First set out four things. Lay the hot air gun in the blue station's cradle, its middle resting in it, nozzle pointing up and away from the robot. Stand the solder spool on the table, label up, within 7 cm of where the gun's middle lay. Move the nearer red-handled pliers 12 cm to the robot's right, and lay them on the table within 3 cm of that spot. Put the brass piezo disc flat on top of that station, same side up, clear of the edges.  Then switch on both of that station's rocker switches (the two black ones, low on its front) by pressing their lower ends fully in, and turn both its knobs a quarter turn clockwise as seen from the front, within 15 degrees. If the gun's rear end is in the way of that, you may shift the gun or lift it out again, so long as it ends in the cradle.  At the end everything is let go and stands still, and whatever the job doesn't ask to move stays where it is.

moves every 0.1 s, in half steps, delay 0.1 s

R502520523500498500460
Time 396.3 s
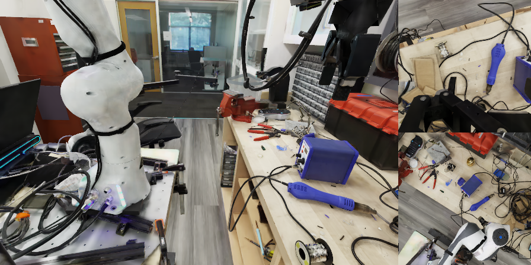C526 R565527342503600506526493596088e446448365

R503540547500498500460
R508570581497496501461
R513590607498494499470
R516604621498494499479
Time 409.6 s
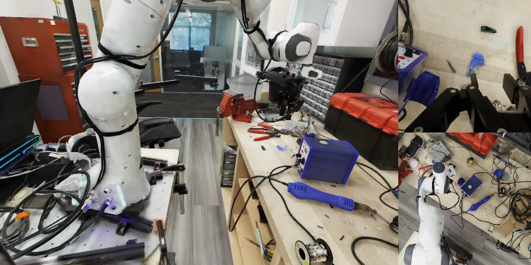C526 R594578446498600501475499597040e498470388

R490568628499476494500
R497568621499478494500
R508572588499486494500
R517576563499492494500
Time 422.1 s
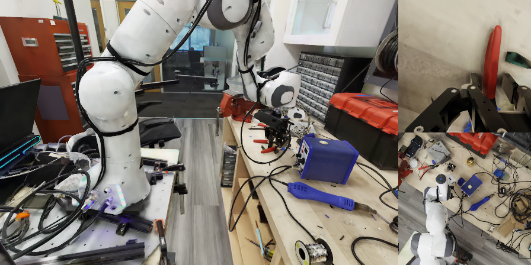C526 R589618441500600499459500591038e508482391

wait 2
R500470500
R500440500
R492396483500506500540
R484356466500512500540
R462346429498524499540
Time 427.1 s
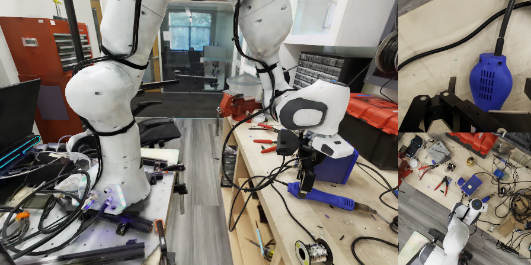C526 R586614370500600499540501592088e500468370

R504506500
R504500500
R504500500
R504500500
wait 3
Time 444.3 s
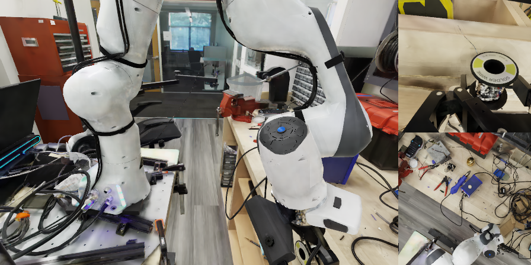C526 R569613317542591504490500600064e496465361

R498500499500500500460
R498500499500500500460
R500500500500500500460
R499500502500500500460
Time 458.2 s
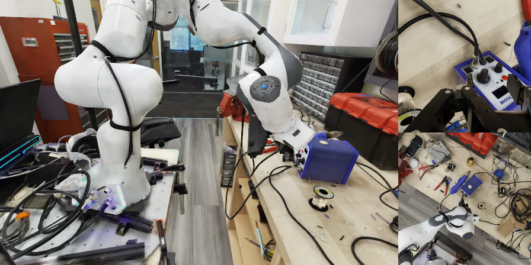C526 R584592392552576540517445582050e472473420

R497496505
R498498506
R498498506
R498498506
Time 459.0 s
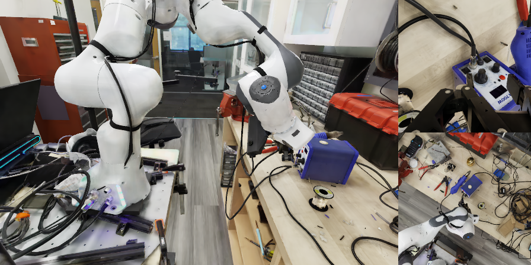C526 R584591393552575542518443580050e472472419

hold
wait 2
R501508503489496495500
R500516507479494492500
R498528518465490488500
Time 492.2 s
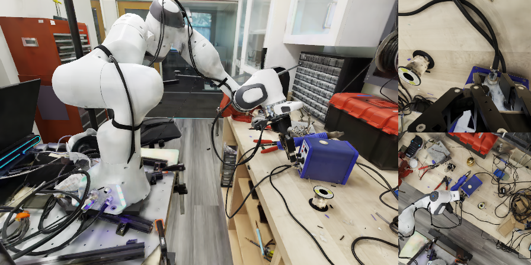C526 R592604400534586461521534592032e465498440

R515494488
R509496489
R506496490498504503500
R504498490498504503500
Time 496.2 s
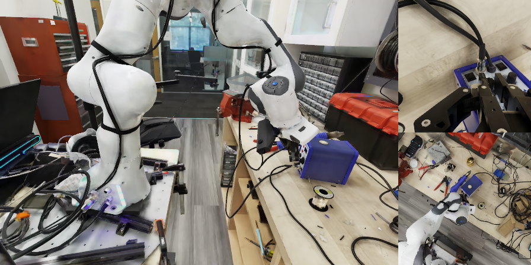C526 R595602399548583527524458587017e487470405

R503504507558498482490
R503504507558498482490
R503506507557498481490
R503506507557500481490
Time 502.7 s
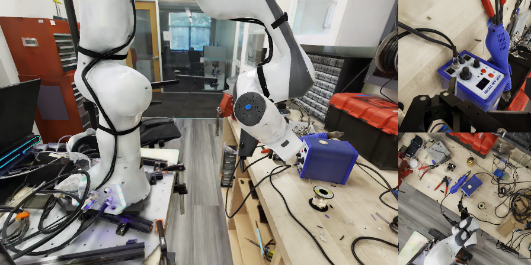C526 R579584394558559556516424563088e475453376

hold
hold
hold
hold
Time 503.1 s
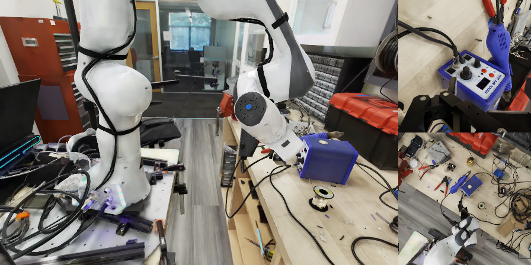C526 R579584394558559556516424563088e475453376

hold
hold
hold
hold
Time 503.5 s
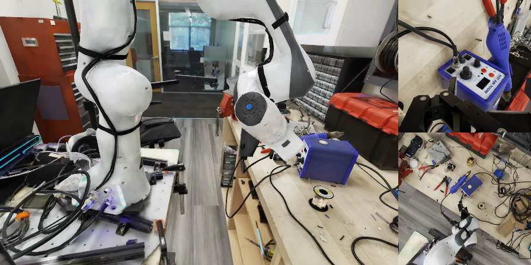C526 R580584394558559556516424563088e475453376

hold
hold
hold
hold
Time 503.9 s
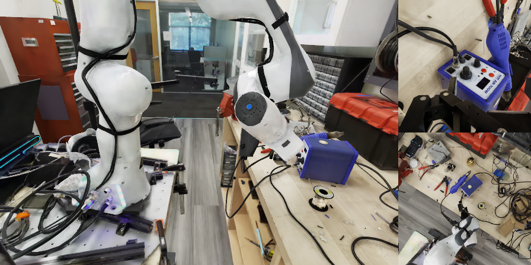C526 R580584394558559556516424563088e475453376

hold
hold
hold
hold
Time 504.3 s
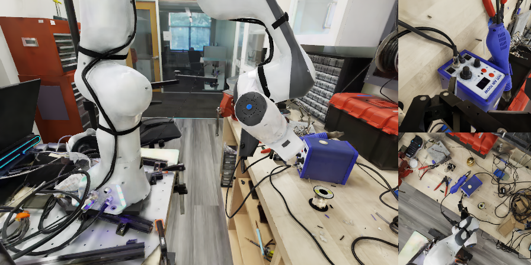C526 R580584394558559556516424563088e475453376

done
